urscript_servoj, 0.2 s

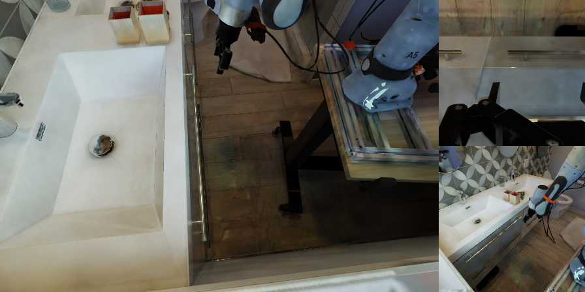R joints -38 20 23 -145 -23 177 -2, 504 -78 -84, 24 3 -97, -15 99 0, 85. Camera 473 512 435, 2 -45 -89, -100 -5 0
servoj([-0.6649, 0.3516, 0.3997, -2.5250, -0.4005, 3.0818, -0.0370])
rq_move(0)

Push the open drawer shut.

servoj([-0.6582, 0.3605, 0.3935, -2.5186, -0.3998, 3.0871, -0.0354])
